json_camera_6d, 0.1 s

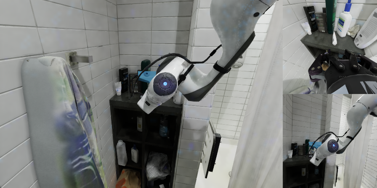R 59 28 748, -3 16 99, 100 0 3, 65. Camera 663, 0 -92 -38
{"arm": {"position": [0.059, 0.028, 0.748], "rotation": [-0.007, -0.987, 0.161, 1.000, -0.003, 0.027], "gripper": 0.065}}

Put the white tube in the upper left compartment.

{"arm": {"position": [0.058, 0.012, 0.780], "rotation": [-0.020, -0.986, 0.166, 0.999, -0.014, 0.036], "gripper": 0.066}}
